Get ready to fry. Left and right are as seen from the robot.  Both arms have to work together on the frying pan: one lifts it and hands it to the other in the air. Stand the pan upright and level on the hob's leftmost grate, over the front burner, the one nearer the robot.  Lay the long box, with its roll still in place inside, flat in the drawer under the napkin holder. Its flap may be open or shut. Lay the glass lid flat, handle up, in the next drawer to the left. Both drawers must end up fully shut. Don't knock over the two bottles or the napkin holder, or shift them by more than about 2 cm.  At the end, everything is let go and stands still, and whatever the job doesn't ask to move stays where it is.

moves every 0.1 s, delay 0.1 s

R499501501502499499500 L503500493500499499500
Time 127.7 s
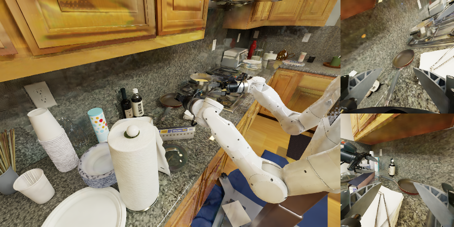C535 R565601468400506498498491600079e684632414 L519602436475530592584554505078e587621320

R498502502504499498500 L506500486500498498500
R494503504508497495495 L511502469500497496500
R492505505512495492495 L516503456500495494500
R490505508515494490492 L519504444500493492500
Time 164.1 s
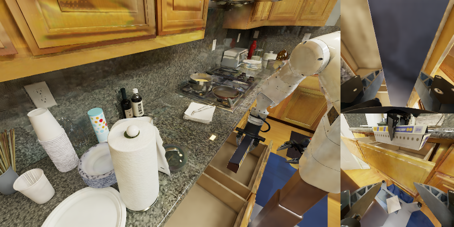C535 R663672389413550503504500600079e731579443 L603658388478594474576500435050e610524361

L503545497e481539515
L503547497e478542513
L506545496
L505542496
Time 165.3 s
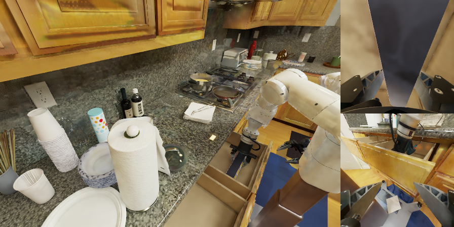C535 R663672389413550503504500600079e731579443 L603692388478594473576499436050e602554371

L501501499500500500516
L502501498
L502501499
L502501499
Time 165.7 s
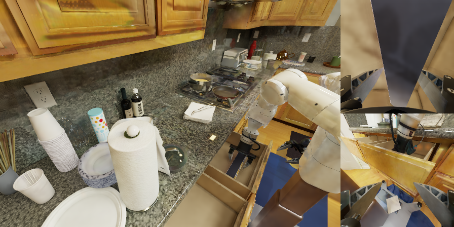C535 R663672389413550503504500600079e731579443 L603692388478594474577500436072e602554371

L502501499
L501497499
L501493500
L500482500
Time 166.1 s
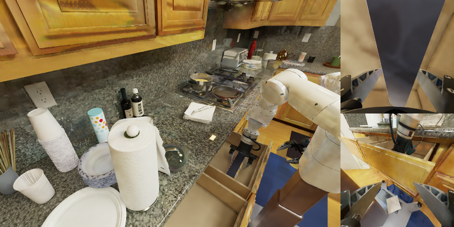C535 R663672389413550503504500600079e731579443 L603692388478594473576500436072e602553370

L498473500
L495461499
L494452497
L492444496e492454477
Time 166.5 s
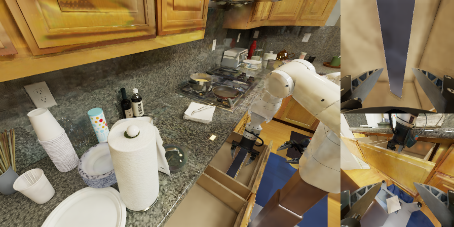C535 R663672389413550503504500600079e731579443 L603680386478594473576499435072e601543367

L491440496e496451473
R500500501 L489439496
L486440496
R496500503 L478444496502503501500e512455468
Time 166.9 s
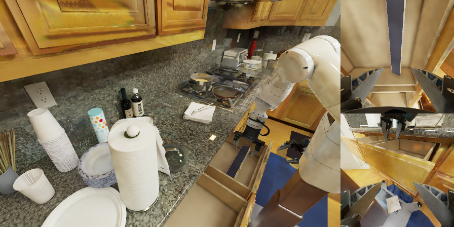C535 R663672389413550503504500600079e731579443 L600657383479594472576498436072e600526357

R493500506 L471448495502506501500e518458468
R489499510 L454451492500508503491
R486499511 L448455493500509503491
R483499513 L445458492501510503489
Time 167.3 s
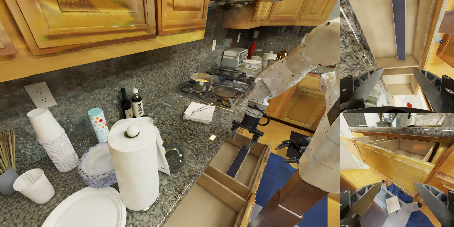C535 R661672391414550503504500600079e731577443 L590640380476594475570498429069e603512346

R482499515 L445459492501511502494e504480469
R479498518501500502500 L444461490500510502492e501484471
R474497523501500503500 L443462490500510503494
R467497528501501505500 L442469490501510502494
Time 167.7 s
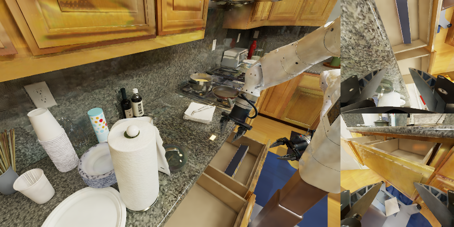C535 R654673396414550502503501600079e730574444 L565623376469593479555499416055e604504333

R464497530502502506500 L440475488501510502500
R461497533502502506500 L437483485500510501500
R460497534501502507500 L436488484500510501500
R460496535502502507500 L435492482500510501500e472509477
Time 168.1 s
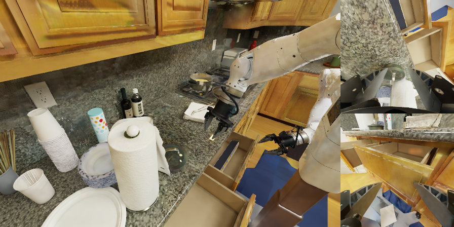C535 R641673407411545504505501600078e729574445 L541614371464592485538500408051e599503324

R460496535502502507500 L436493482501510501500e471511477
R460496534502502507500 L443495484501509501495
R461497534502502507500 L449495486500508501495
R465497530502501506500 L465497490500505500500
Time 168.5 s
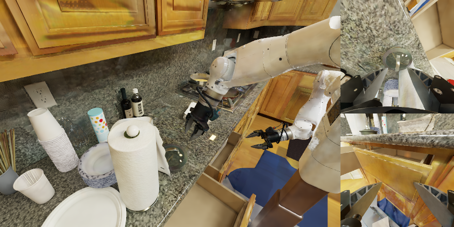C535 R628673418408539506507501600078e727578446 L519611366461591490525500403049e590506317

R469496527502501505500 L476498493501502500500
R476496522501501503500 L489500497
R480497518 L495500498
R484497514
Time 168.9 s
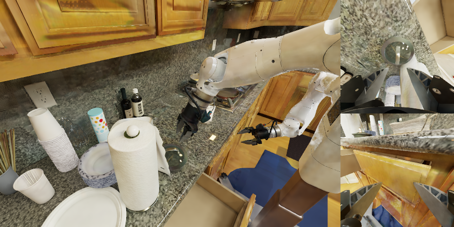C535 R617672427406534508508500600078e724581447 L508610363460591492519500402046e586508315

R487498512
R491498509
R493498507e502503498
R496498504e503502498
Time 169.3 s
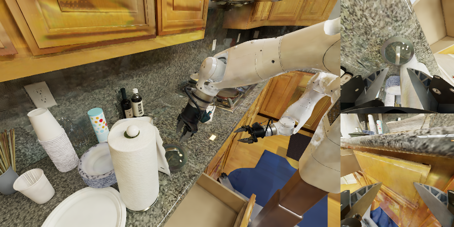C535 R612672431406533508508500600078e723582448 L508610363460591492519500402046e586508315

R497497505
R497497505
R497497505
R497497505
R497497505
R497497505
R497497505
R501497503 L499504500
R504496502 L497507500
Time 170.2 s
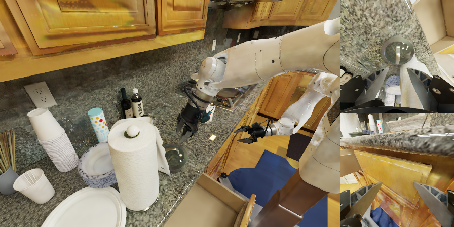C535 R612672431406534507508500600078e724582447 L508610363460591492519500402046e586509315

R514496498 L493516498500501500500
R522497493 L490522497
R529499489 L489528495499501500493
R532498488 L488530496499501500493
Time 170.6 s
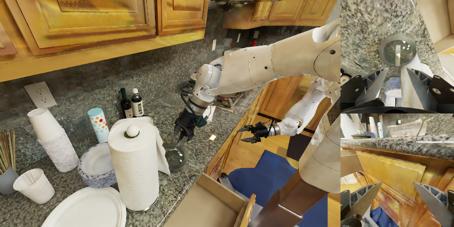C535 R616671430406532508509499600078e725580447 L505615362460591493518501402046e583511316

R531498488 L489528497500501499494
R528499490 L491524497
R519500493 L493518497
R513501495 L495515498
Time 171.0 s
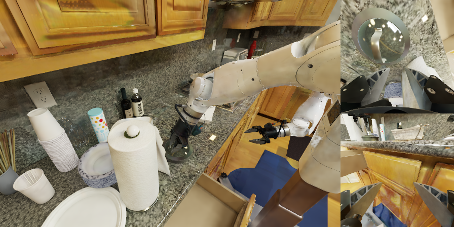C535 R628669426406532508509499600078e728576446 L501626361460591494516501401038e578516318

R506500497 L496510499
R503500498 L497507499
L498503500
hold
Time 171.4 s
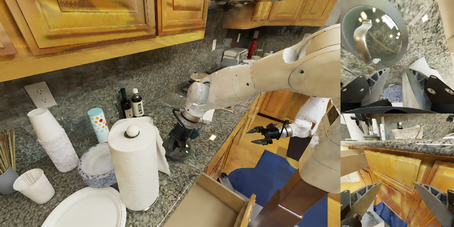C535 R631669425406533508509500600078e728575446 L499630361460591494516500401038e576518319

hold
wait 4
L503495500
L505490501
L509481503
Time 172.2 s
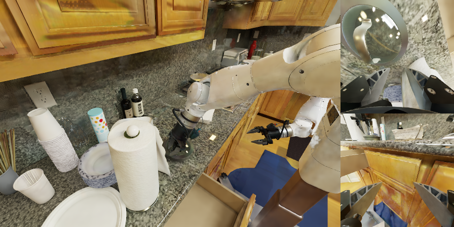C535 R631669425406533508509500600078e728575446 L499630361460591493517500401038e577518319

L513474506
L516476515
L518482521500502501500
L520490527
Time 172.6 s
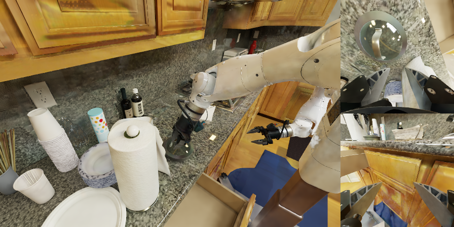C535 R631669425406533508509500600078e728575446 L504621364460591493517500401038e581514319

L521495531
L515503527500502500500
L509509520e495507509
L500516509e491511505
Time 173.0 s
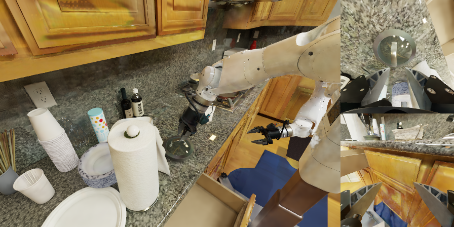C535 R631669425406533508509500600078e728575446 L510620373459591494515500401038e583513323

L496520504
L493520499
L493518497
L495513498
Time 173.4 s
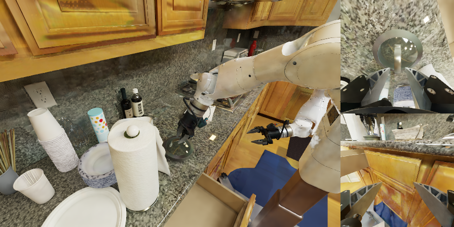C535 R631669425406533508509500600078e728575446 L509627376459591495514500401038e579517326

L497509498
L498504499
L499502499
hold
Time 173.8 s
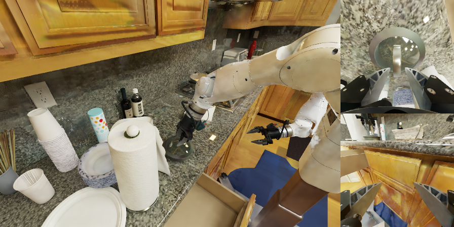C535 R631669425406533508509500600078e728575446 L508630375460591494514500401038e578519327

hold
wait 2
L499500500500501500470
L499500500500501500470
L500500499500500500483
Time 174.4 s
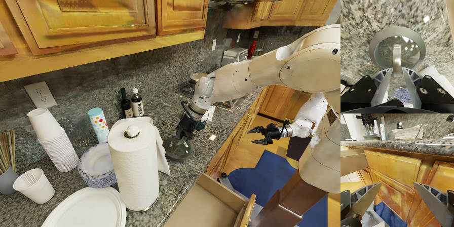C535 R631669425406533508509500600078e728575446 L508631375459591495514500401024e578519327

L500500500500500500494
L500499500500500500494
L501500500500500500494
L501497499
L502493499
L504484497
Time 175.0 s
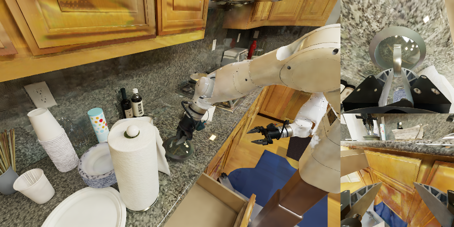C535 R631669425406533508509500600078e728575446 L508631375460591494514500401014e578519326

L505477496
L511475493500496501490
L518475490500493501490
L529481486501489500490
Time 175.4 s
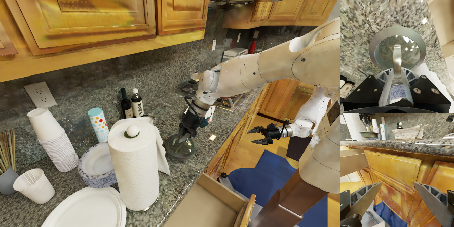C535 R631669425406533508509500600078e728575446 L512623371460591492519499402014e582514323

L536486482501484500490
L539492474500482500490
L537495470500482501490e510489482
L528498462500484500490e505491474
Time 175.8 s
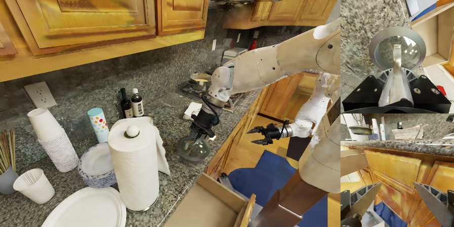C535 R631669425406533508509500600078e728575446 L526619361463591483543500410014e587508318

L521501458501486499490
L512502449500487500490
L508504446500488500490
L506504444500488501490
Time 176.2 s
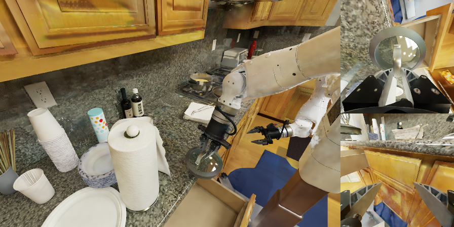C535 R631669425406533508509500600078e728575446 L534620342468591475560499420014e590505306

L506504444500488501490
L505507448501489500490e503504462
L503510452501490500490e501507463
L503518463501493500490
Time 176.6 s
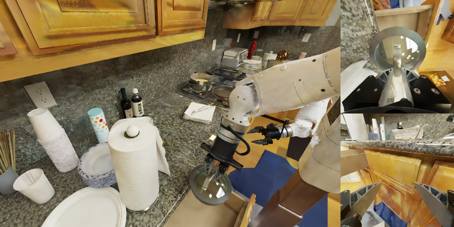C535 R631669425406533508509500600078e728575446 L535623322471591470571500430014e591505294

L501525470500495500490
L500528479
L499529486
L500522492
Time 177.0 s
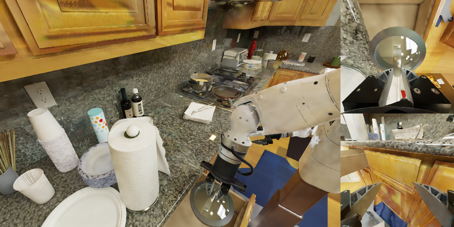C535 R631669425406533508509500600078e728575446 L535631310473591469577500436014e589509287

L501514494e491509495
L500506498e496505495
L500502500
hold
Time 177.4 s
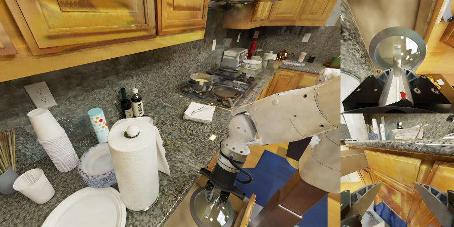C535 R631669425406533508509500600078e728575446 L535638307474591468577500436014e585512286

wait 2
L500505501
L500509501
L500521501
L500530501
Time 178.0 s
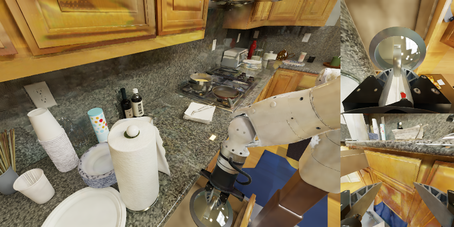C535 R631669425406533508509500600078e728575446 L535640307474591468577500436014e584513286

L501538500
L501542499
L502544499e474533503
L503545499e475535504
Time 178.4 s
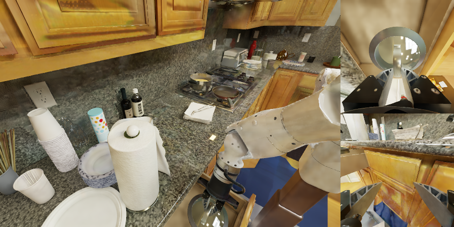C535 R631669425406533508509500600078e728575446 L535655307473591469577500436014e574523289

L504545500
L503544499
L503538499
L503533498
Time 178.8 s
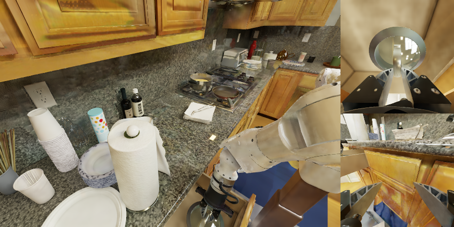C535 R631669425406533508509500600078e728575446 L535672308473591469577500436014e565536292

L502523499
L501517499
L500510500
L500506500
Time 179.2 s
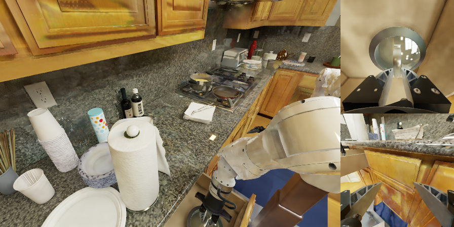C535 R631669425406533508509500600078e728575446 L535681307474591469577500436014e562543294

L499502501500500500523e500498506
L499500501500500500523e500497506
L498499500500500501517
hold
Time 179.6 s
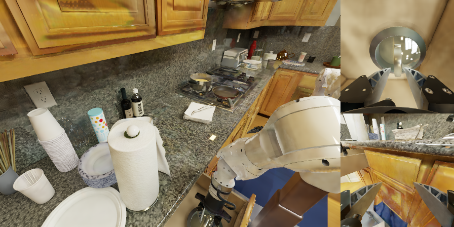C535 R631669425406533508509500600078e728575446 L535682308474591469577500436035e561543295

hold
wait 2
L500496500
L500493500
L500482500
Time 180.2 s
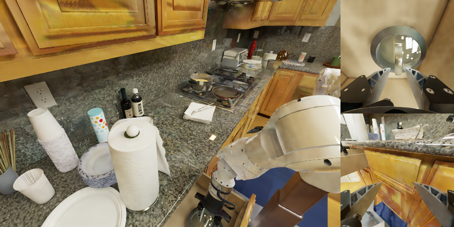C535 R631669425406533508509500600078e728575446 L535681307474591469577500436036e562542295

L500473500
L498460501e516465495
L497451502e522460493
L497449500503499501500
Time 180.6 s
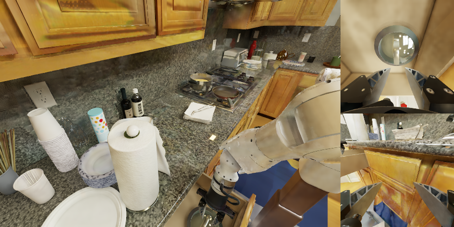C535 R631669425406533508509500600078e728575446 L536669307475592468577499436036e567533292

L499453498506497501500
L505466491511491500500
L509477488516488499500
L514487484520484497492
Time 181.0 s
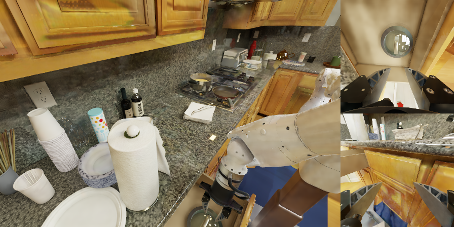C535 R631669425406533508509500600078e728575446 L538654304478595477582505442036e579521280

L514492483522482497492
L514494481523481497492
L515494480522482497500e548499465
L514494477521481498493e545498474
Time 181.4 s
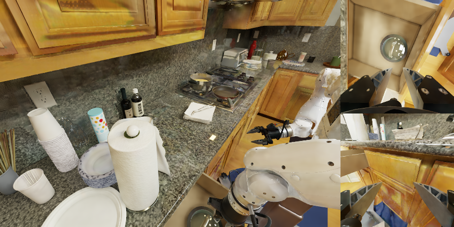C535 R631669425406533508509500600078e728575446 L546651298487599503593513466026e596519261

L513494477522481498495
L512496474521481497493
L513499473520480496495
L516504474520481496491
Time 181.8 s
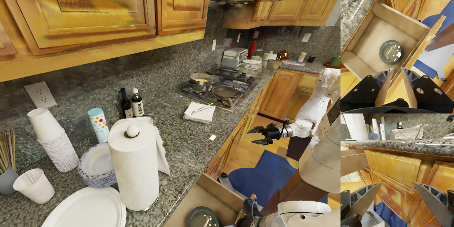C535 R631669425406533508509500600078e728575446 L552650292488595529599515491019e610519254

L518507475520481496494
L519514476519482496494
L519519479518484496500
L514526485514487496494
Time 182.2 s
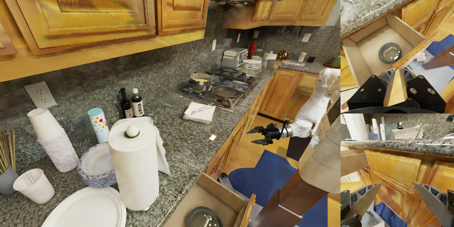C535 R631669425406533508509500600078e728575446 L560653283481581556597507523006e614525248

L509532489510491497500
L502532499505496499500
L497531502
L491519509
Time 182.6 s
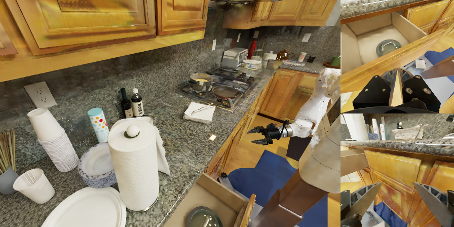C535 R631669425406533508509500600078e728575446 L562663279477575563594500534000e610534243

L488511510
L483504513501500500500
L481501515502500501500
L478500518504500502500
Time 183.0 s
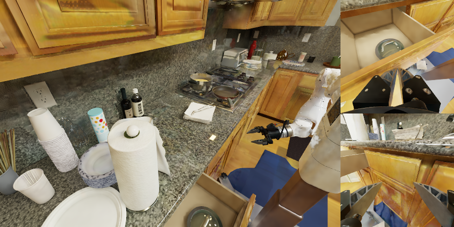C535 R631669425406533508509500600078e728575446 L558669283478575563594499534000e605540242

L472498523506500503500
L466498528508501504500
L463498531510501504500
L459498534511501505500
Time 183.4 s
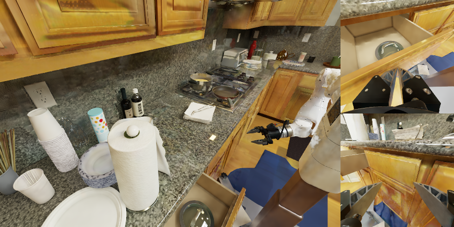C535 R631669425406533508509500600078e728575446 L548669292477569569594499533000e601547242

L458498535511501505500
L458498535511501505500
L459498534511501505500
L459498534511501505500
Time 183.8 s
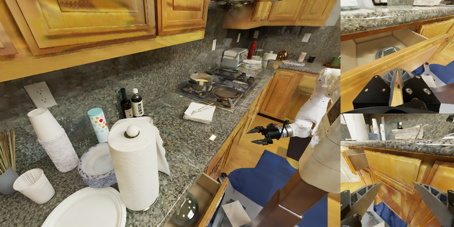C535 R631669425406533508509500600078e728575446 L533669304474556579595499532000e593559244

L459498534510501504500
L462498531508500503500
L465498528506500503500
L472498523504500502500
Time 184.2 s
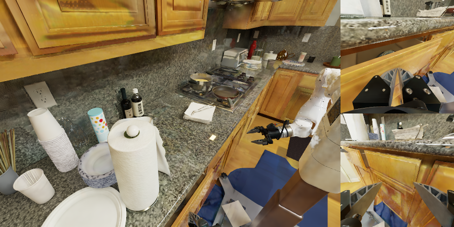C535 R631669425406533508509500600078e728575446 L519669316473545585595499531000e585570249

L477497519
L483497514
L486497511
L489497508
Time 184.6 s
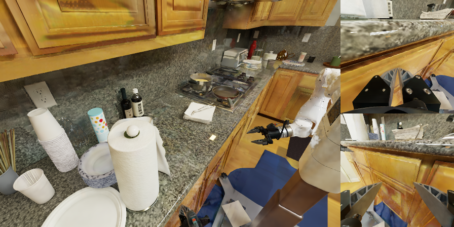C535 R631669425406533508509500600078e728575446 L511669322473543586595499531000e581575253

L491497506
L494497504
L495497503
L495496504
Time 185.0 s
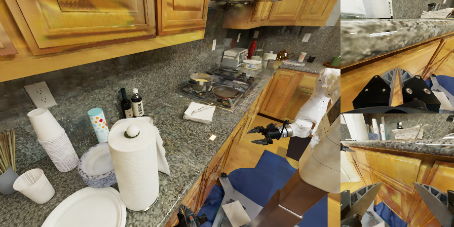C535 R631669425406533508509500600078e728575446 L510669323473543586595499530000e580576254

L495496504
L495496503
L495496503
L495496503
L495496503
L497496500501499501514
L499495497501499501507
L504493489501499501510
L507493481500499501506
L516496474499499500518
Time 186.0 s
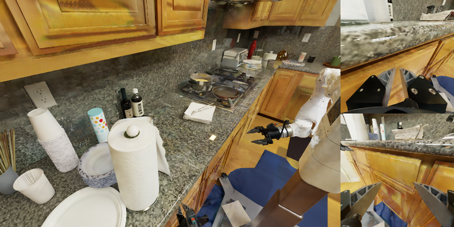C535 R631669425406533508509500600078e728575446 L511667321472542587595500530011e582574252

L520496471499499500515
L519497472499500499518
L517497476499500499511
L511498483500500500509
